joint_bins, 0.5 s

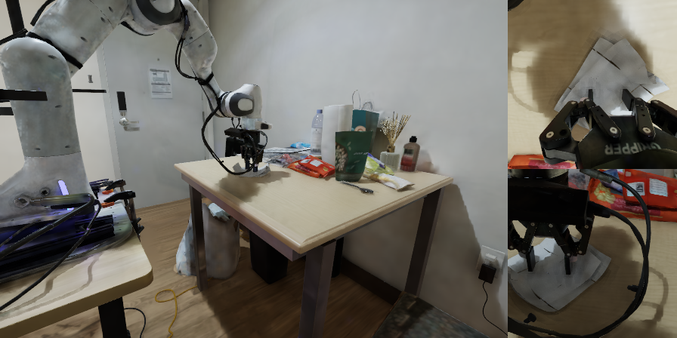R joints 5 40 0 -103 0 143 7, 643 47 22, -2 -1 -100, 3 100 -1, 56. Camera 52 -770 288, 58 78 -26, 80 -60 0

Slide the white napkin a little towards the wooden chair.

89 130 126 131 130 127 86 160
